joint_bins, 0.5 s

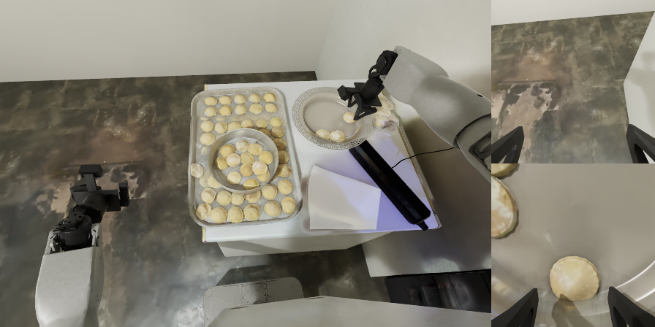R joints -52 -41 59 47 15 0 75, 693 -412 114, -3 15 -99, 100 0 -3, 59. L joints -23 17 14 -112 8 38 9, 477 414 145, 80 7 -60, -2 -99 -13, 89. Torso joints -137. Base. Head -6 63. Camera 166 52 814, 45 -6 -89, -11 -99 1

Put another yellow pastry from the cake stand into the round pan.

128 131 128 122 129 131 125 166 128 128 128 128 128 128 128 252 128 128 128 128 128 128
